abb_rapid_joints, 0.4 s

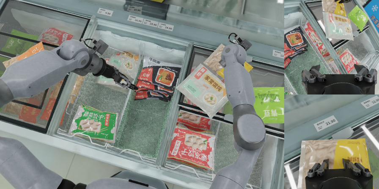R joints -156 -74 106 28 145 -33 45, 806 -305 108, 43 -22 -88, -49 -87 -3, 35. L joints -76 -41 121 -97 -121 41 29, 489 130 282, 11 -65 -75, -55 -66 50, 90. Camera 101 -14 1254, 34 9 -94, 25 -97 0
T_ROB_R: MoveAbsJ [-156.4,-73.8,106.2,28.3,145.5,-32.8,45.2], vmax, fine, tool0;
T_ROB_R: g_MoveTo 35.4;
T_ROB_L: MoveAbsJ [-75.5,-41.0,120.8,-96.6,-120.7,41.2,28.8], vmax, fine, tool0;
T_ROB_L: g_MoveTo 89.8;

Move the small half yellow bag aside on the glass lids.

T_ROB_R: MoveAbsJ [-156.5,-73.5,106.2,28.5,145.7,-32.3,45.4], vmax, fine, tool0;
T_ROB_R: g_MoveTo 56.1;
